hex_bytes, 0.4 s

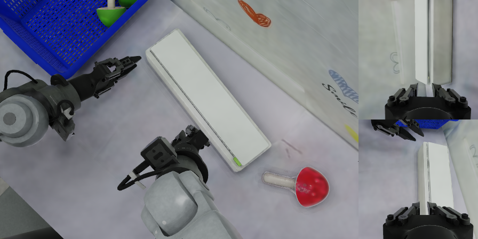R 15 915 128, 4 88 47, 75 -34 57, 18. L -98 959 283, 70 50 52, -40 87 -30, 31. Camera 1074, 0 99 16, 100 0 0

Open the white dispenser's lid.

8057FD80080180880BCFF7F27FA9D78177E4801A8E
